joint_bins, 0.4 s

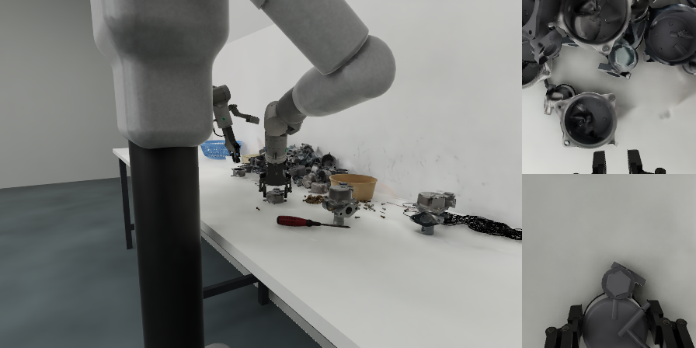R joints 45 14 -89 -88 73 44 -30, 339 131 23, 27 43 -86, 84 -54 0, 53. L joints -7 76 28 -92 -85 52 13, 380 479 74, 31 4 -95, -3 -100 -5, 18. Camera -156 -636 259, 49 85 -19, 86 -50 0

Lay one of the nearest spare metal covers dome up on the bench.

129 127 127 129 127 128 129 233 127 128 130 128 127 128 128 69
